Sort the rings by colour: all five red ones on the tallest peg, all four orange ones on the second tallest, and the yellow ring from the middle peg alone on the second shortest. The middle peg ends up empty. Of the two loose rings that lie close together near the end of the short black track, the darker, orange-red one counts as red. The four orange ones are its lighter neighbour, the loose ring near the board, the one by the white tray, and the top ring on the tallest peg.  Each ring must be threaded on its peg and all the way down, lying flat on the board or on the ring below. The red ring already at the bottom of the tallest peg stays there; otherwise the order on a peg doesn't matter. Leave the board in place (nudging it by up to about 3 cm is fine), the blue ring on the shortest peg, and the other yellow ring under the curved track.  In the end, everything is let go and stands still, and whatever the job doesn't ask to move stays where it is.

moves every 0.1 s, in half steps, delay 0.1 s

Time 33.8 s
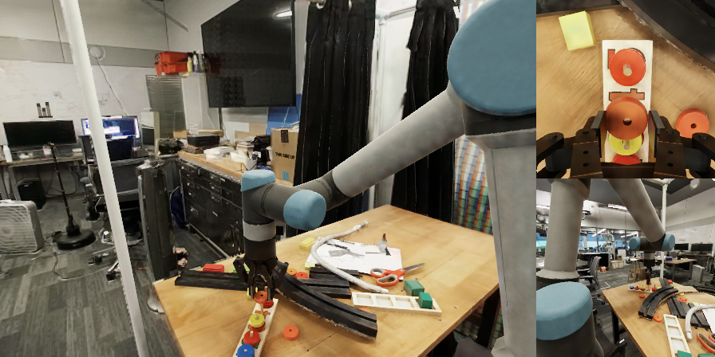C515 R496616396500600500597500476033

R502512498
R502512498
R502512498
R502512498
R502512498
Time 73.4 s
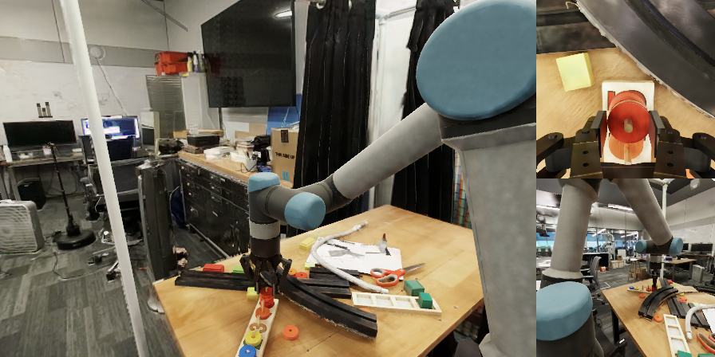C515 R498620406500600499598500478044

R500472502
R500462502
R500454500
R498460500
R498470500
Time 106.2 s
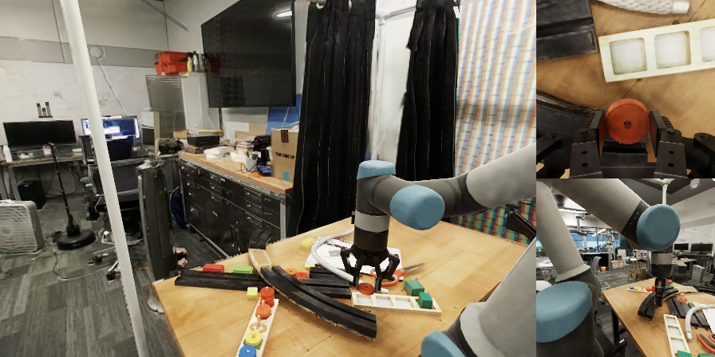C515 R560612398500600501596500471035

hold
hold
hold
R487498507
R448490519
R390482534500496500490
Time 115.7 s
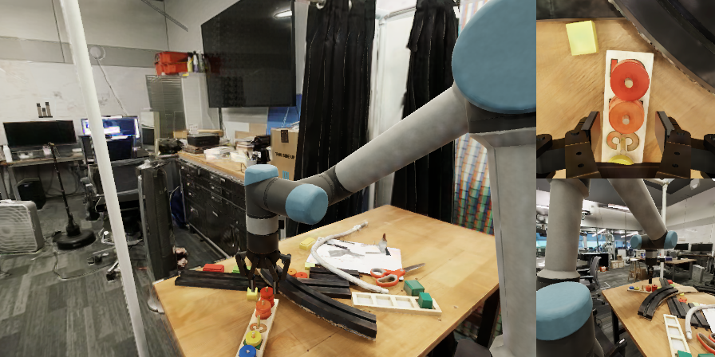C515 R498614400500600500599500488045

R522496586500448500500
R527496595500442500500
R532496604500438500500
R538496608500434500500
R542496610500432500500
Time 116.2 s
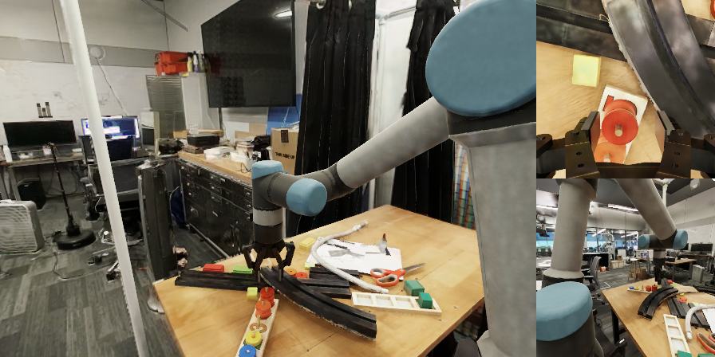C515 R501613414500600500599500517045

R545496613500430500500
R548496611502430500500
R550496609502432500500
R550496603502434500500
R551496597500438500500
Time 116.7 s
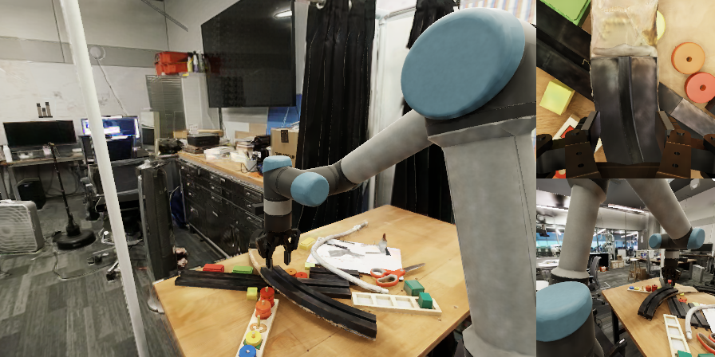C515 R508613430500600500586500550045

R550496589500444500500
R545496579500450500500
R540498568500456500500
R533498555500464500500
R524498540500474500500
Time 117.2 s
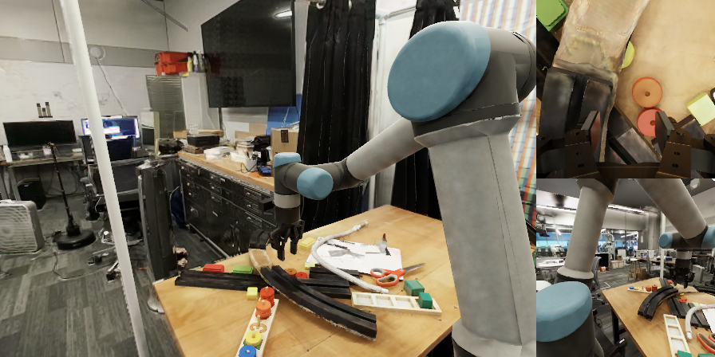C515 R515614441500600500569500572045

R515496528500484500500
R508496517500492500500
R505496511
R501496506
R501496506
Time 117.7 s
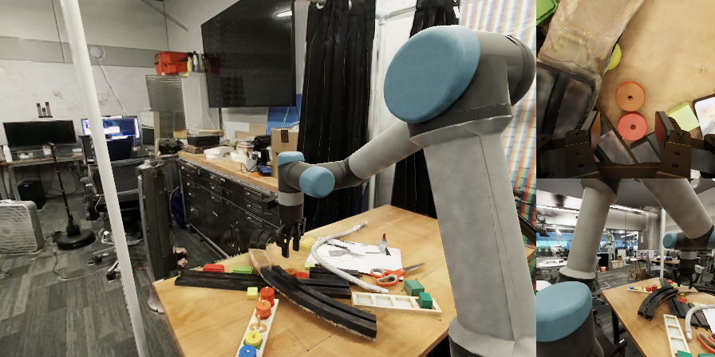C515 R517614444500600499564500576045

R500496504
R500498504
hold
hold
hold
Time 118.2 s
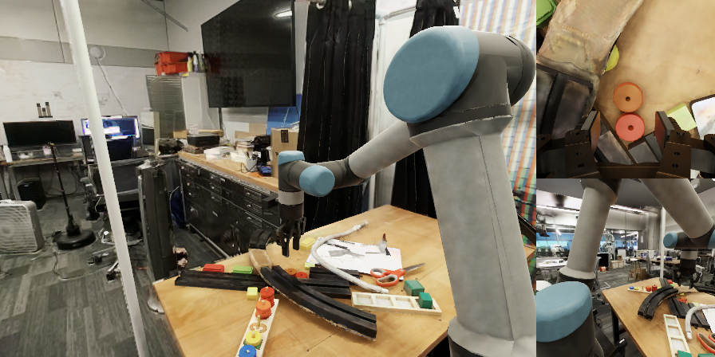C515 R517613445500600500564500576045

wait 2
R502512500500500500460
R502524500500500500460
R504534502500500500460
R506540503
R504534500500500500462
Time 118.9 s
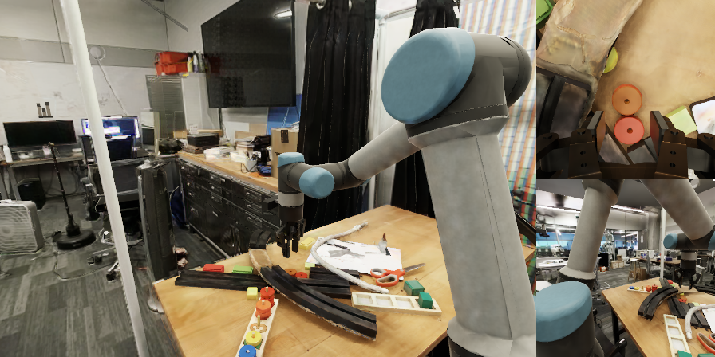C515 R517616445500600500565500576023

R504532498500500500478
R502532498500500500493
R502532496500500500495
R502532496
R502530496
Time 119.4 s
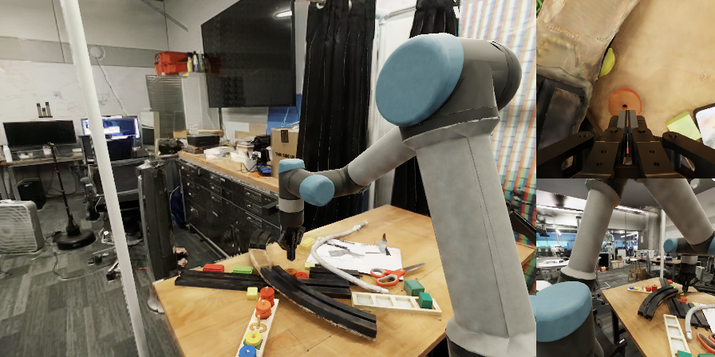C515 R517620446500600500565500576001

R502528496
R502526496
R502524496
R502522496
R502520498
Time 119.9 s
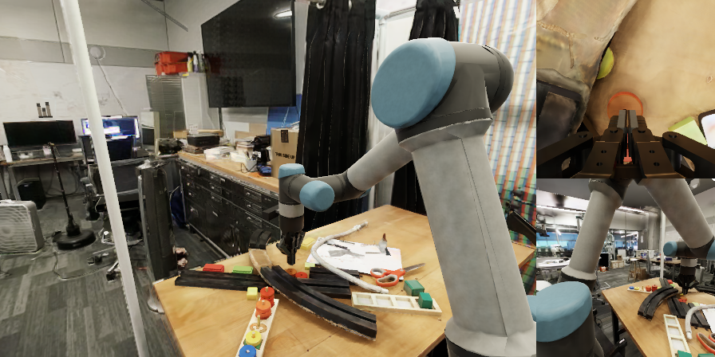C515 R517623446500600500565500576001

R502518498
R502516498
R502516496
R502514496
R502514496
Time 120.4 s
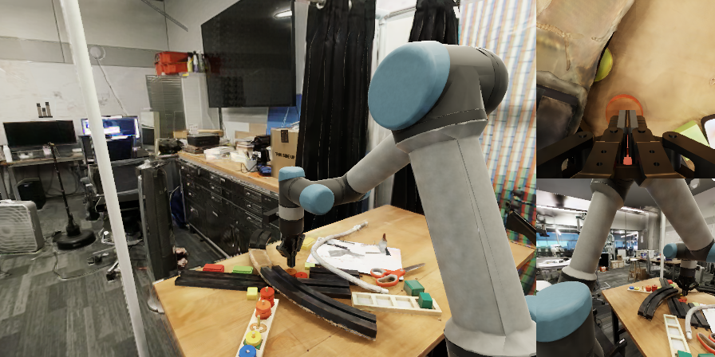C515 R517626446500600500565500576001

R502514496
R502512496
R502512496
R502512496
R502512496
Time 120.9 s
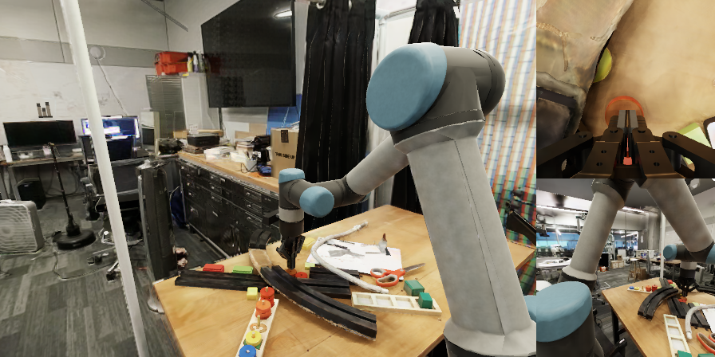C515 R518627446500600500565500576001

R502512496
R502512496
R502512496
R502512496
R502510496
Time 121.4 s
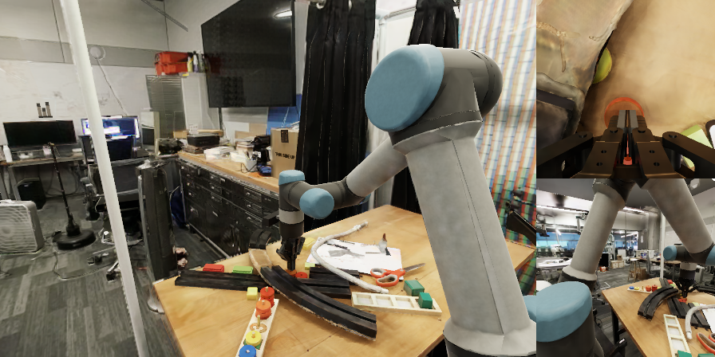C515 R518628446500600500565500576001

R502508496
R502506496
R502504496
R502502496
R500502498
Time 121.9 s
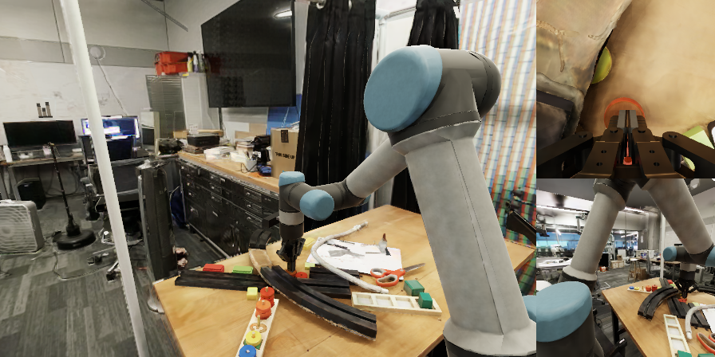C515 R518629446500600500564500576001

hold
hold
R500504498
R500504498
R500504498
hold
hold
hold
hold
hold
R500504498
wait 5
R502502498
R502500500
R502500504
R503500506
R503502510
R503502514
R503502512
R503502512
R505502513
R505502513
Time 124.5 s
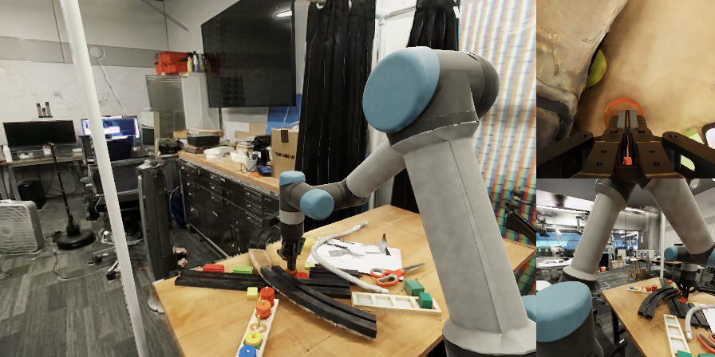C515 R518629447500600500564500576001

R505502513
R503502512
R503502512
R503502510
R503502510
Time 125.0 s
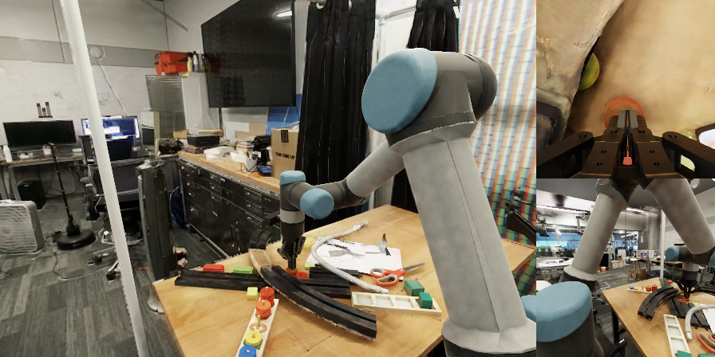C515 R518629449500600500564500576001

R503502510
R503502510
R503502510
R503502508
R503502508
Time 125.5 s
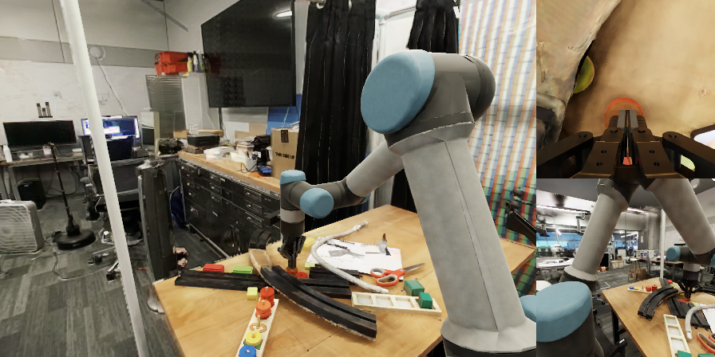C515 R519629450500600500564500576001

R503502508
R503502510
R503502510
R503502510
R501502506
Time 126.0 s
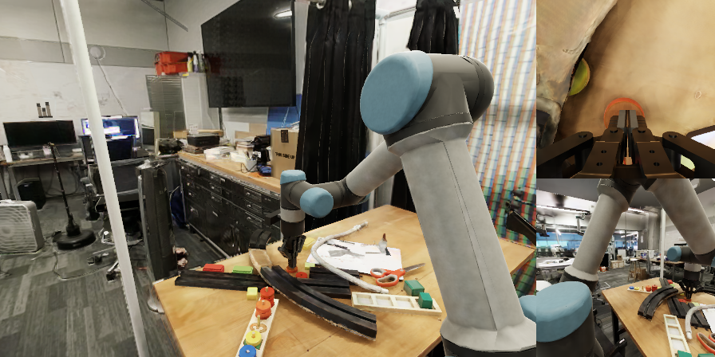C515 R519629451500600500564500576001

R502502504
hold
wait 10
R502496502500500500540
R502492502500500500540
R500490500500500500540
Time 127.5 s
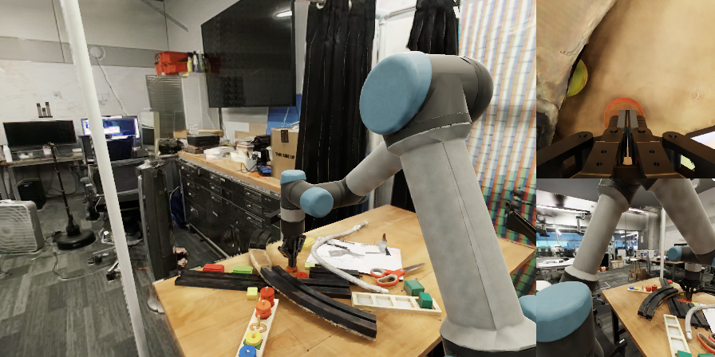C515 R519629451500600500564500576001

R498490496500500500540
R499490494500500500539
R498490496500500500523
R498492498500500500508
R496494498
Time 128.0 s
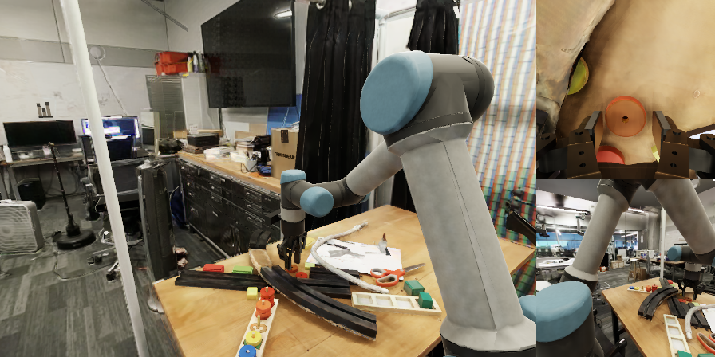C515 R519629451500600500564500576043

R496496498
R496496500
R496498500
R496500500
R496502500
R496504500
R498506498
R498508498
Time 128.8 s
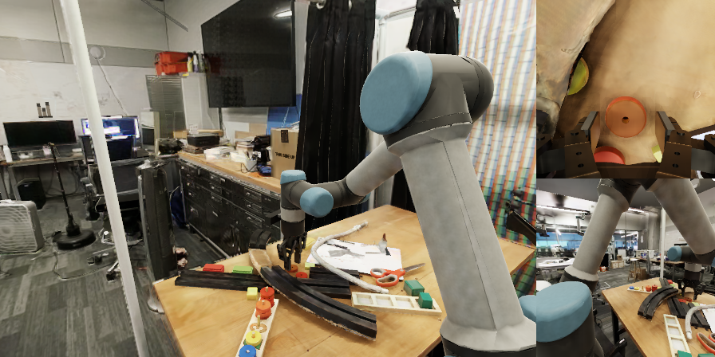C515 R519629451500600500564500576046

R498508498
R498508498
R498508500
R496506500
R496504500
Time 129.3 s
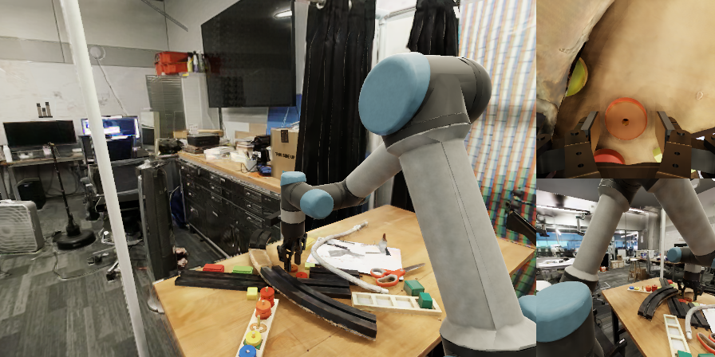C515 R519630451500600500564500576046

hold
hold
hold
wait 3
R500498500500500500460
R500498500500500500460
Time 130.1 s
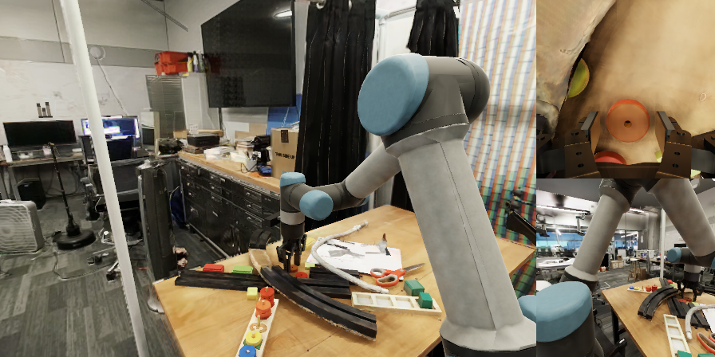C515 R519631451500600500564500576046

R500498502500500500460
hold
R500498502500500500462
R502498500500500500467
R502498500500500500467
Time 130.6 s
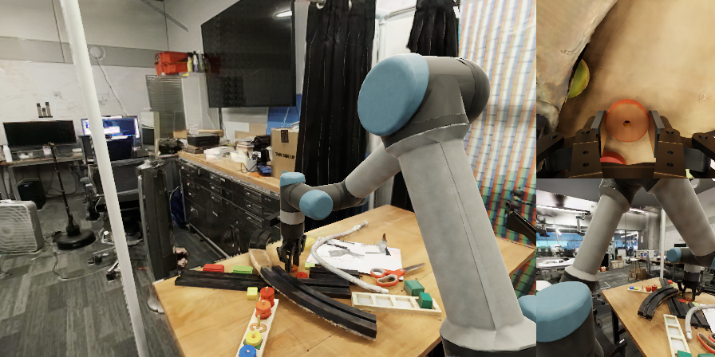C515 R519631451500600500564500576033

R502498500500500500467
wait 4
R500486500
R500474500
R500464500
R500456502
R500452502
R500450502
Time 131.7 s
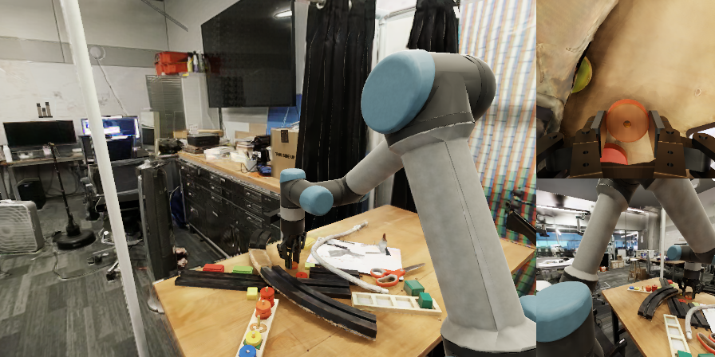C515 R519626451500600499564500576033

R500460502
R498458502
R498458502
R498454502
R498452502
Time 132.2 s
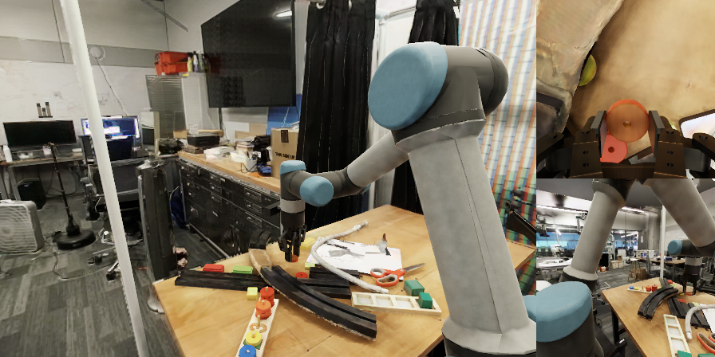C515 R519620451500600499564500576033

R498450502
R498448502
R498458502
R498470502
R498482502
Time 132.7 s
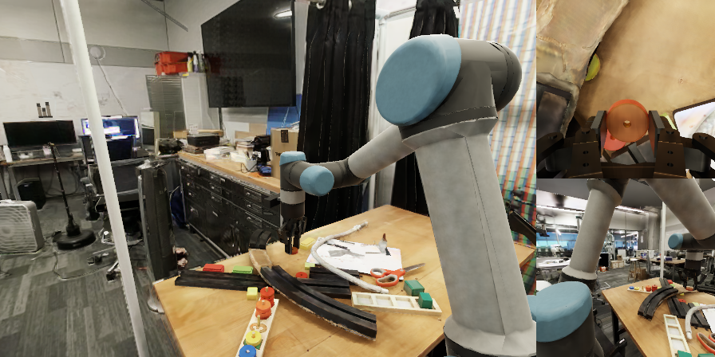C515 R519614451500600499564500576033

R498490502
R498494502
hold
hold
hold
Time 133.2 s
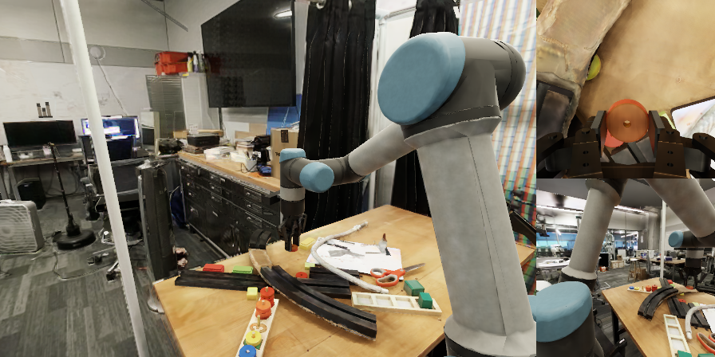C515 R519612451500600500564500576033

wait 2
R498502496
R493502489500506500490
R486502479500512500490
R477502464500522500490
R469502447500530500490
R462502432500538500490
R456502417500546500490
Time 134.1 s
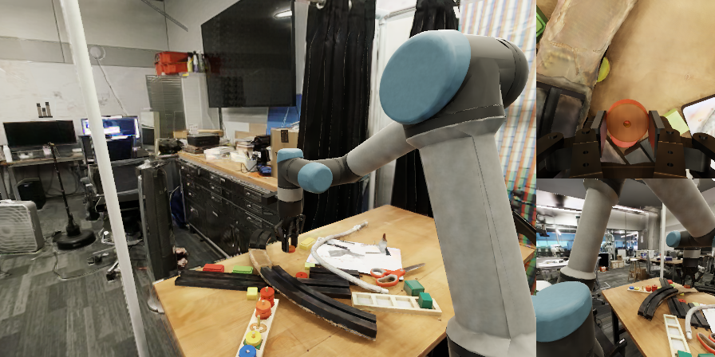C515 R515612447500600500572500570033

R451502407500554500490
R448502397500560500490
R447504386500564500490
R447504380500566500490
R450504377498568500490
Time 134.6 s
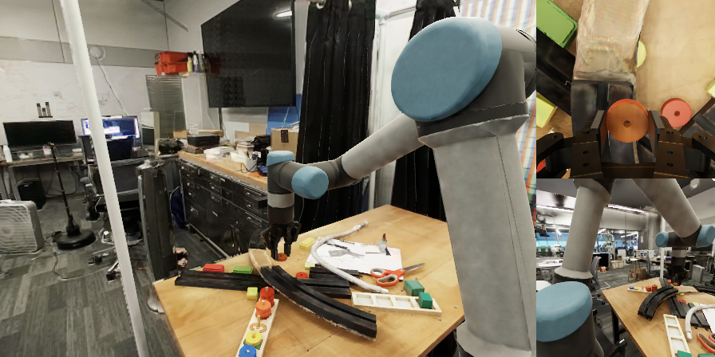C515 R507612432500600500589500546033

R454504373498570500490
R458506373498570500490
R462506376500568500490
R467506380500566500490
R473506387500562500490
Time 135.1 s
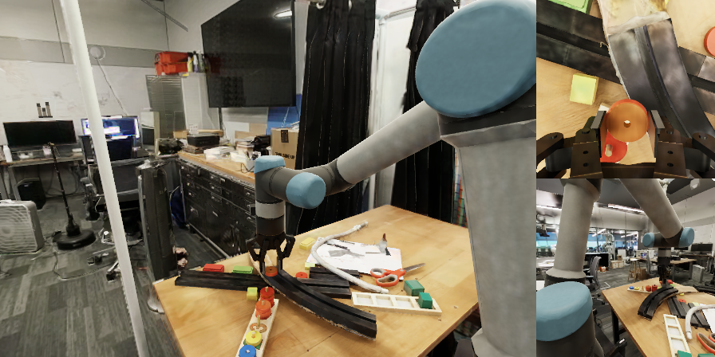C515 R500612414500600500599500512033

R478506395500556500490
R483506406498550500490
R488506418498544500490
R492506433498536498490
R495506451500526498490
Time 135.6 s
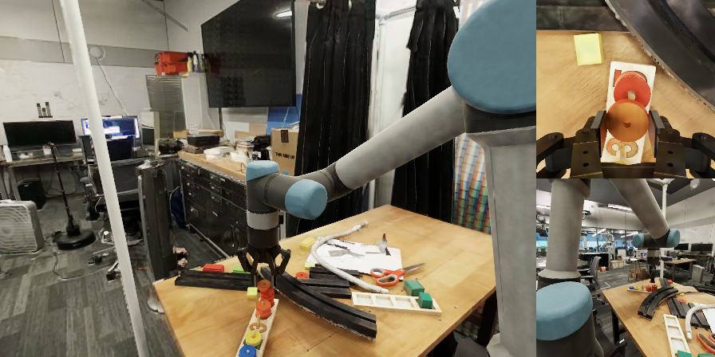C515 R497612400500600500599500484033

R497504468500516498490
R500504480500508500490
R501504488
R503504492
R505504494
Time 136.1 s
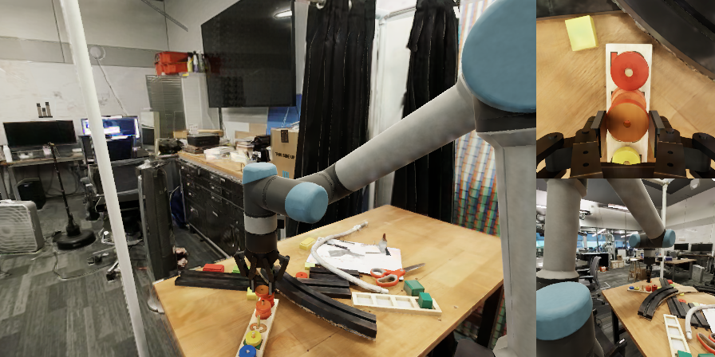C515 R496612397500600500598500478033

R504504496
R502504498
hold
hold
hold
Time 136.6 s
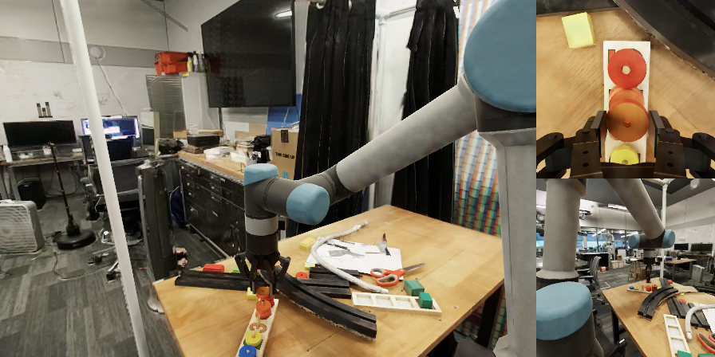C515 R497613396499600500598501478033

hold
R500506500
R500512502
R500516502
R500520500
R500520500
R502518500
R502516500
R502516500
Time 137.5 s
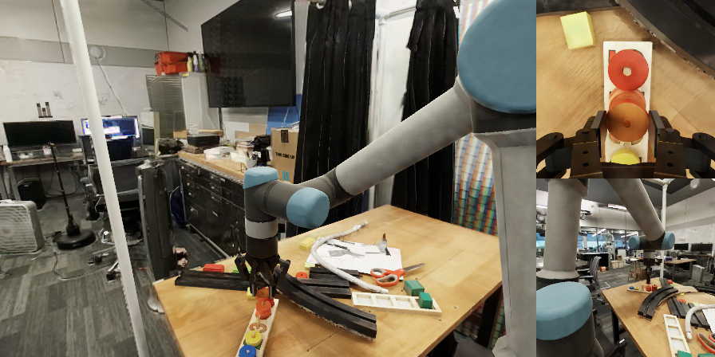C515 R496615396499600500598501478033

R502516500
R502514500
R500514500
R500512500
R500512500
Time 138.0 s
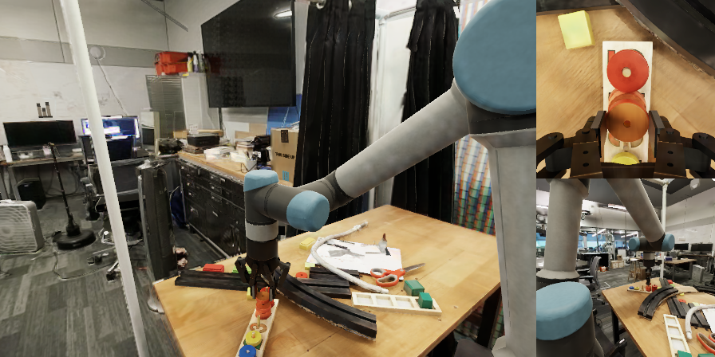C515 R497616396499600500598501478033

R502512500
R502512500
R502512500
R502512500
R502512500
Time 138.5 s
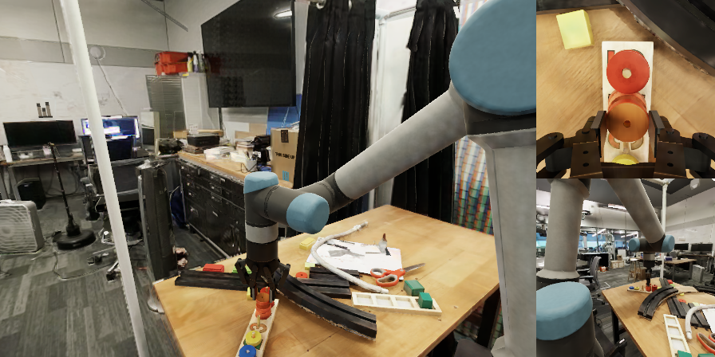C515 R497617396499600500598501478033

R502512500
R500510500
R500510500
R500510502
R498512502
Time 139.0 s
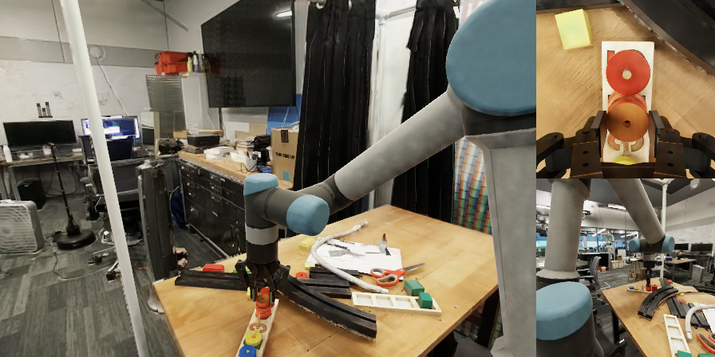C515 R496618396499600501598501478033

R500512500
R500510500
R500508500
R500506500
R500504500
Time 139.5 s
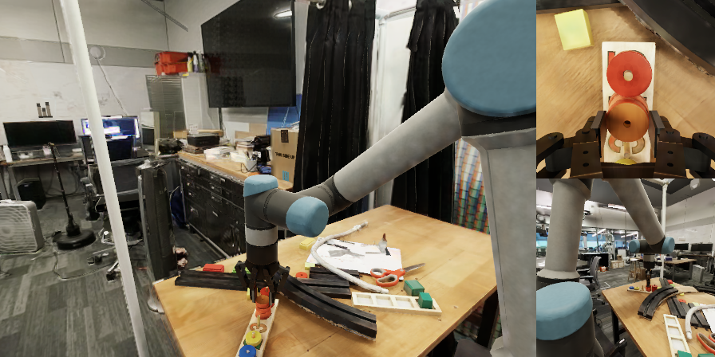C515 R496619396499600500598501478033

hold
hold
hold
hold
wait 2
R500498500500500500514
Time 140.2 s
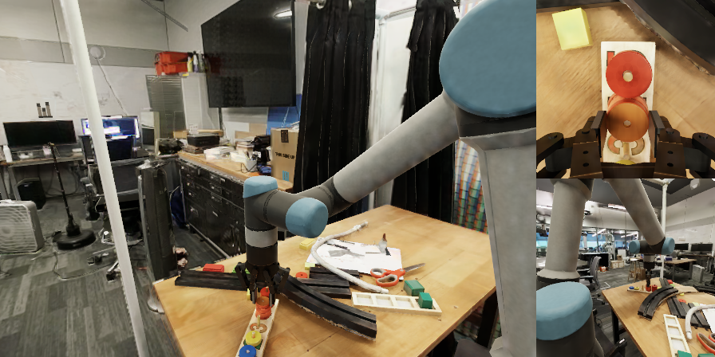C515 R496620396500600500598500478033

R500498500500500500512
R500498500500500500512
R500498502500500500512
R498486502500500500512
R498474502
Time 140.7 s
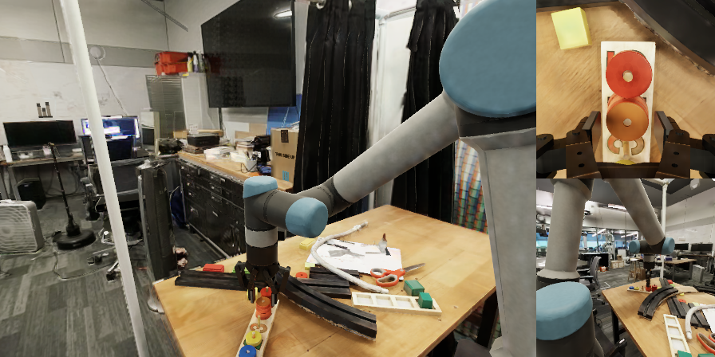C515 R496620396500600500598500478045

R498462502
R500454500
R500460500
R500470500
R500480500
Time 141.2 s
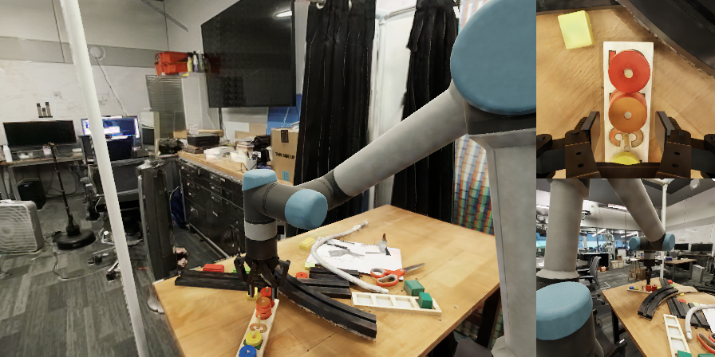C515 R496615396500600499598500478045

R500488500
R500492500
R500494502
R498496502
hold
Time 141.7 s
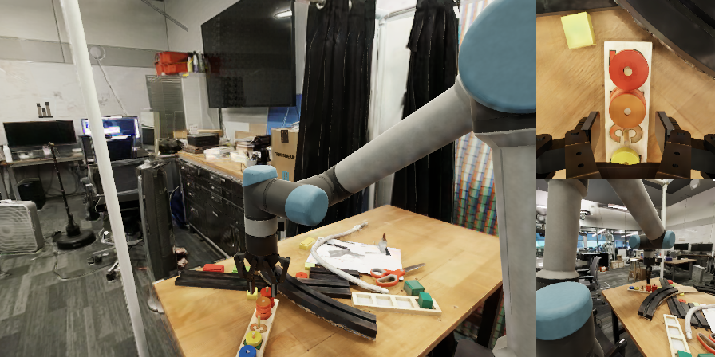C515 R496613396500600500598500478045

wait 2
R510502521
R535502574
R575502642500496500500
R621502706500494500500
R608504677500494498500
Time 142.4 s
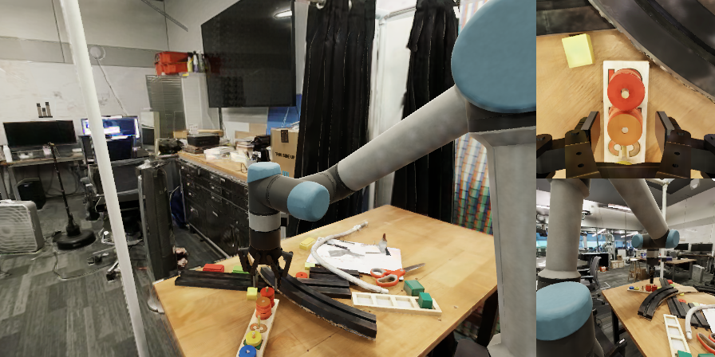C515 R501612407500600500598501479045

R636506696500492498500
R647506685498494498500
R636508658498494500500
R604508614
R568508569
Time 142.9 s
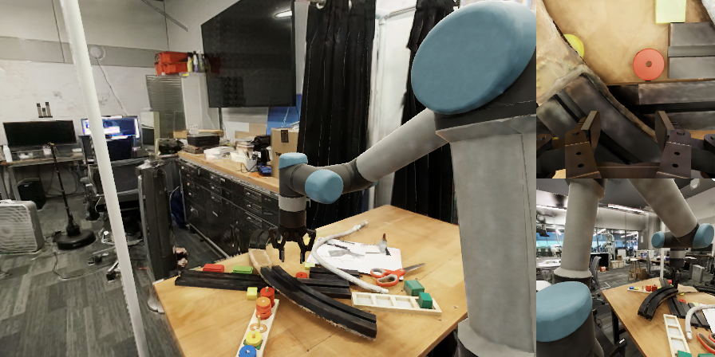C515 R521612434500600501598500482045

R537508536
R519508516
R509506507
R504506502
R502506500
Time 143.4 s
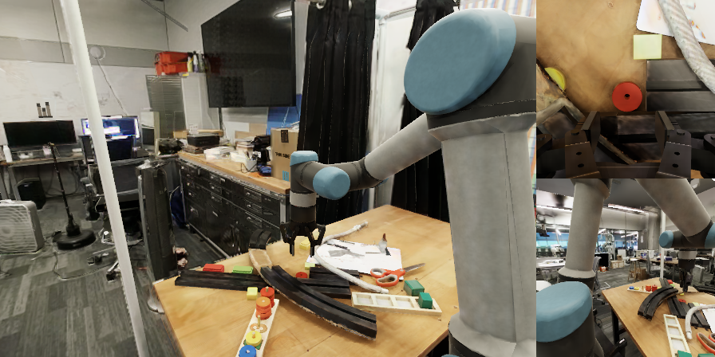C515 R525612439500600500598500483045

R500506500
hold
hold
hold
hold
